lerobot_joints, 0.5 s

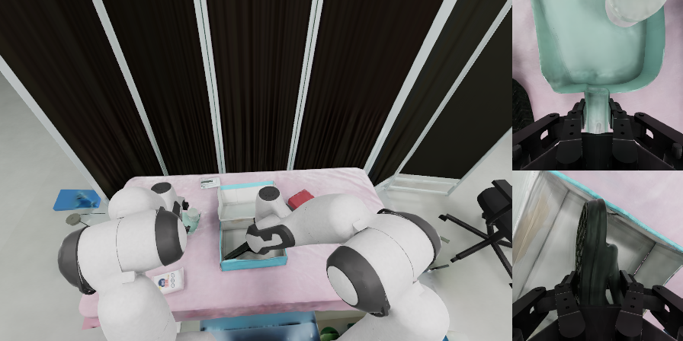R joints 16 8 12 -141 -3 150 42, 428 -18 111, 1 1 -100, -83 -56 -2, 50. L joints 7 16 6 -138 3 151 -24, 472 366 70, -6 4 -100, -18 -98 -3, 26. Camera -57 38 1090, 66 -2 -75, -3 -100 0
{"right_j1.pos": 16.0, "right_j2.pos": 8.4, "right_j3.pos": 12.1, "right_j4.pos": -141.0, "right_j5.pos": -3.2, "right_j6.pos": 150.4, "right_j7.pos": 41.5, "right_grip.pos": 59, "left_j1.pos": 6.5, "left_j2.pos": 15.7, "left_j3.pos": 6.2, "left_j4.pos": -137.9, "left_j5.pos": 2.9, "left_j6.pos": 150.6, "left_j7.pos": -24.5, "left_grip.pos": 30}

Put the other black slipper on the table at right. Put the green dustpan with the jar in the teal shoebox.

{"right_j1.pos": 15.8, "right_j2.pos": -3.4, "right_j3.pos": 12.7, "right_j4.pos": -135.4, "right_j5.pos": 1.3, "right_j6.pos": 133.0, "right_j7.pos": 38.0, "right_grip.pos": 12, "left_j1.pos": 6.5, "left_j2.pos": -0.4, "left_j3.pos": 6.3, "left_j4.pos": -136.2, "left_j5.pos": 4.7, "left_j6.pos": 132.8, "left_j7.pos": -24.9, "left_grip.pos": 0}
